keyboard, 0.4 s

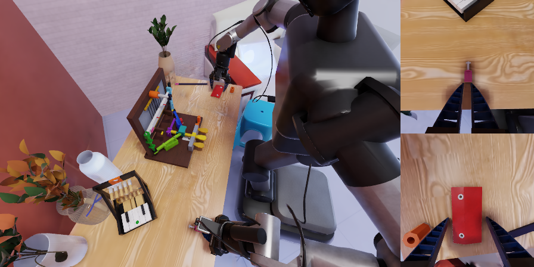R 118 780 909, -9 96 -25, -94 0 35, 79. L 15 744 51, -55 82 16, 27 0 96, 14. Camera 796, -1 83 56, 100 1 0

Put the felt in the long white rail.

R> a1 f5 s1 x3 L> x1
